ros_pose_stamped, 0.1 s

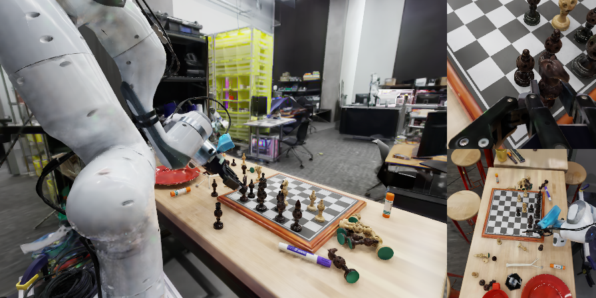R 415 108 67, 56 -45 -69, -62 -78 0, 25. Camera -103 -384 399, 64 73 -26, 75 -66 0
pose: {position: {x: 0.4146, y: 0.1083, z: 0.0667}, orientation: {x: 0.868, y: -0.304, z: 0.370, w: 0.129}}
gripper: {position: 0.0246}

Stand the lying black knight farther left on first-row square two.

pose: {position: {x: 0.4150, y: 0.1092, z: 0.0663}, orientation: {x: 0.870, y: -0.303, z: 0.367, w: 0.129}}
gripper: {position: 0.0002}
